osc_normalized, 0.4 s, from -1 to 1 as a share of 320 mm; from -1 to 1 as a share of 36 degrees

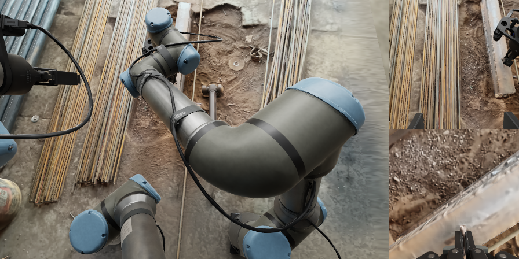R 578 92 94, 0 0 -100, 82 -57 0, 6. L 374 303 419, 48 -2 -88, -1 -100 2, 88. Camera 137 -55 848, 29 5 -96, 8 -100 -2

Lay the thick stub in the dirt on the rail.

[0.001, 0.000, -0.011, 0.000, 0.000, 0.000, 1.00, 0.000, 0.000, 0.000, 0.000, 0.000, 0.000, -1.00]
